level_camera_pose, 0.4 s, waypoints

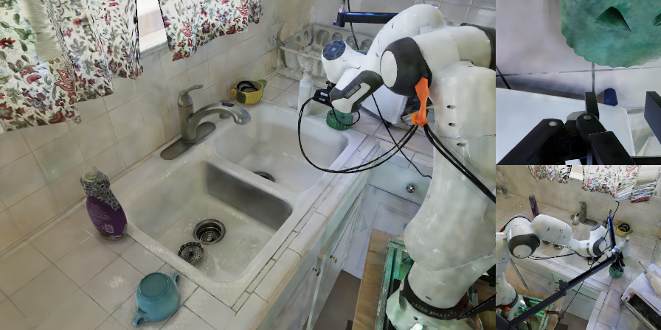R 378 672 1175, 37 78 50, -79 -1 61, 40. Camera 761, 0 64 77, 100 0 0
R595668544537578550421499561040

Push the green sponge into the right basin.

R596671549535579550419500558040
